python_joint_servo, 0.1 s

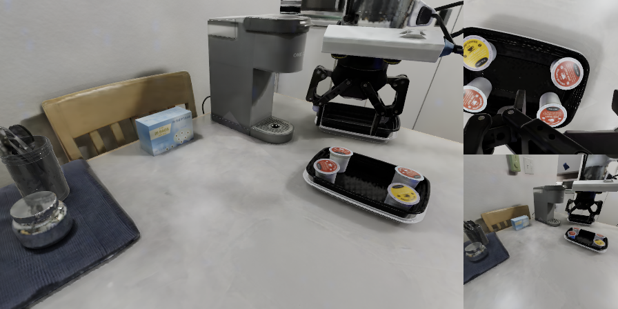R joints 9 11 -14 -134 5 146 64, 516 -49 142, 0 0 -100, 96 28 0, 88. Camera 396 412 357, 55 -65 -53, -76 -65 0
arm.servo_j([0.160, 0.193, -0.250, -2.341, 0.081, 2.545, 1.122])
arm.gripper.move(0.088)

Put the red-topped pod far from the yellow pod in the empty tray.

arm.servo_j([0.158, 0.207, -0.249, -2.328, 0.087, 2.544, 1.118])
